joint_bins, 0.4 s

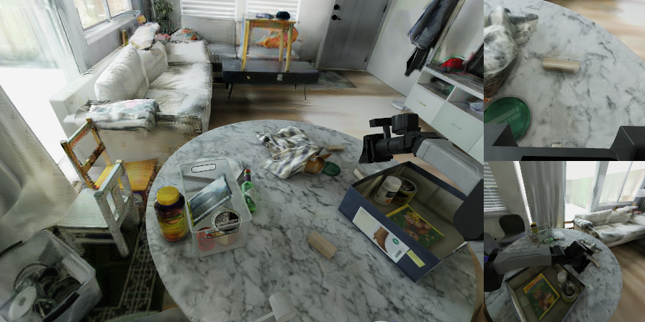R joints -37 151 145 -36 -8 -8, 534 -376 70, 68 -33 -66, -42 -91 2, 36. Camera 295 453 604, 59 -51 -63, -61 -79 6

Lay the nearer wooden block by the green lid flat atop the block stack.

128 132 126 132 129 129 124
